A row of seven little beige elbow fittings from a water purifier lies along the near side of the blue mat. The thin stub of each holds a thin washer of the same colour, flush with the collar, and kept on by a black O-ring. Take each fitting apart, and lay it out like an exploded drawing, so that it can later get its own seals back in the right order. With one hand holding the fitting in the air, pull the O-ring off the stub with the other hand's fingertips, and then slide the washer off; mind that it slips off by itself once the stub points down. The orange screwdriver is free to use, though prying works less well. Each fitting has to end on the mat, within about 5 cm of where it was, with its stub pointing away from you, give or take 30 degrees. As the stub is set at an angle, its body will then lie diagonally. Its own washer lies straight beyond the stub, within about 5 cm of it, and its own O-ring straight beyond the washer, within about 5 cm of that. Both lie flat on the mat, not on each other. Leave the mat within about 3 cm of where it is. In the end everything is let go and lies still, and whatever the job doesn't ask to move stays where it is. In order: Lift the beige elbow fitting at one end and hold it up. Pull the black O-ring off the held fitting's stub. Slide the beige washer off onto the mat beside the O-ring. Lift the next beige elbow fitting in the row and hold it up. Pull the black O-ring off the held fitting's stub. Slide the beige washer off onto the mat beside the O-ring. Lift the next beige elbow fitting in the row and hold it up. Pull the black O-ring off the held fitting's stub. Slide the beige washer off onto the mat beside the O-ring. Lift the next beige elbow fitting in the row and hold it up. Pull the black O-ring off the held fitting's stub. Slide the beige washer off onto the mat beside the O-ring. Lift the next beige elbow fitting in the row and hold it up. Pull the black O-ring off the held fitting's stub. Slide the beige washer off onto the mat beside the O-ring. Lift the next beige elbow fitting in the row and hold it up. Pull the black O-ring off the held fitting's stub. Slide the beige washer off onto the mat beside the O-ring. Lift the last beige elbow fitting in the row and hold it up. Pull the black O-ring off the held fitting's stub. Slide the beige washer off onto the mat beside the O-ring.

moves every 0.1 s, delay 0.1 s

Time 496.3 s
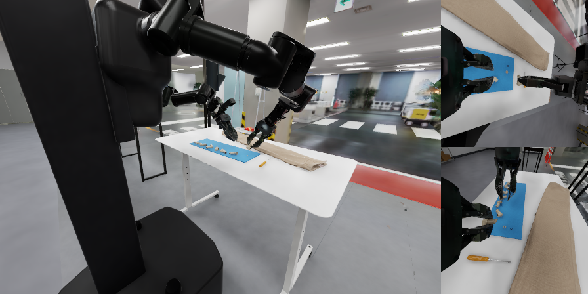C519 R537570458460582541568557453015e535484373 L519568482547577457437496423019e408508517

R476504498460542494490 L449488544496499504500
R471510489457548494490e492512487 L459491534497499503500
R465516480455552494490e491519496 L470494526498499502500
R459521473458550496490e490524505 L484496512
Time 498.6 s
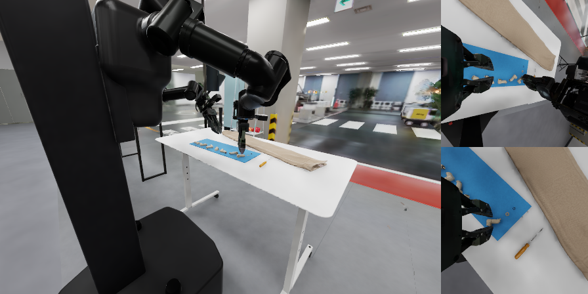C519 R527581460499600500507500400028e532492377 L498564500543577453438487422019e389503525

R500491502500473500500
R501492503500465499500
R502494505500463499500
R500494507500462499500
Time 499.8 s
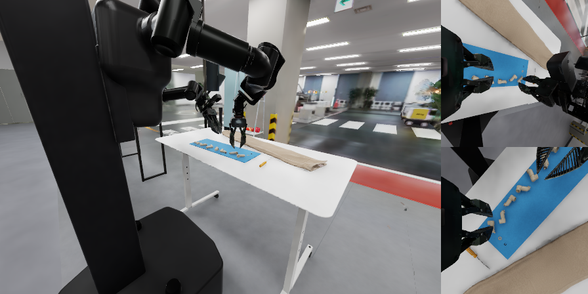C519 R522576464500600499600500506028e534482402 L498564500543577453438487422019e389503525

R494498510501459500500e508460513
R497498508501453498500e509451513
R497498505500450498500e506452511
R497499501499451498500e504458509
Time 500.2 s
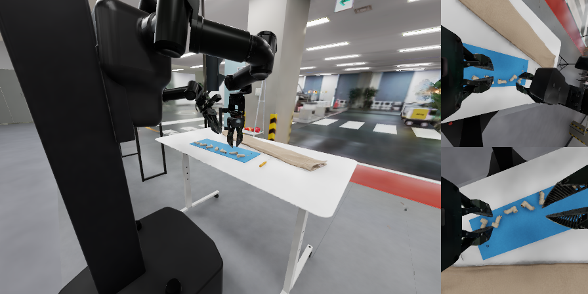C519 R518576469498600502584501554028e535472407 L498564500543577453438487422019e389503525

R500501499499456497500
R502502501499460497500
R501502501499461498500
R502502501500461499500e500488499
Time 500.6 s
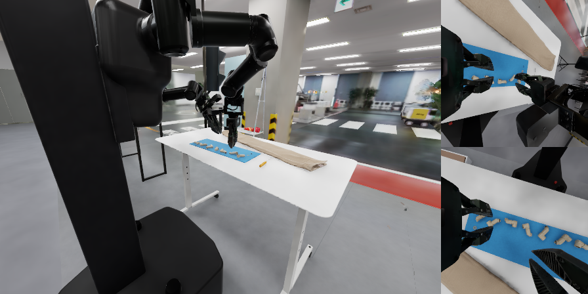C519 R516577470499600500535500594028e536459410 L498564500543577453438487422019e389503525

R504503499500467499500e501494497
R504503499500474499500
R504501501500486499500
R503499501500497499500
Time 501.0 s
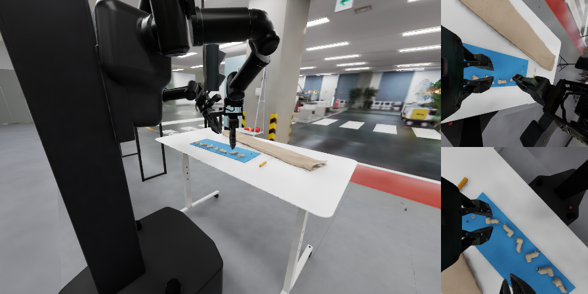C519 R516579470500600500492500600028e536456410 L498564500543577453438487422019e389503525

R502499501
hold
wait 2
R501506500
R501514500
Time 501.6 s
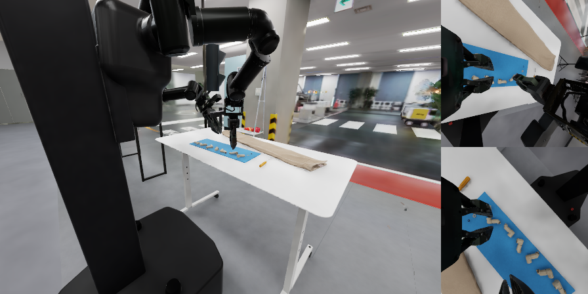C519 R517579470501600500491500600028e536456410 L498564500543577453438487422019e389503525

R499518498
R498517498
R499512499
R499508500
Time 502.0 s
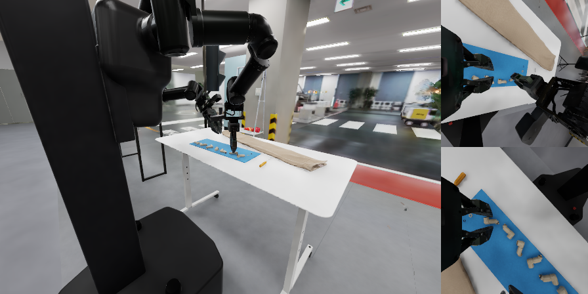C519 R517584470501600500491500600028e535459411 L498564500543577453438487422019e389503525

R499504500500499500472
R499502500500499500472
R499501500500500500479
R499501500500500501486
